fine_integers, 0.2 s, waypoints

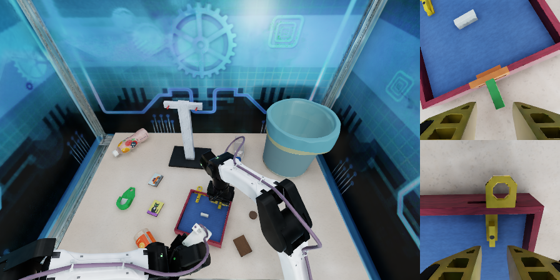R 332 -85 63, -2 -1 -100, -26 -97 1, 20. L 175 11 66, 57 -20 -79, -58 -78 -22, 31. Camera -42 -63 807, 69 3 -72, 2 -100 -1
33206,-8497,6282,31058,-4035,-221,2029,17488,1115,6594,-27785,10283,-10044,3087

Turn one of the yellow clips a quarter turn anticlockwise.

33206,-8496,6282,31039,-4051,-199,2018,17252,948,7179,-28667,6427,-13154,3120
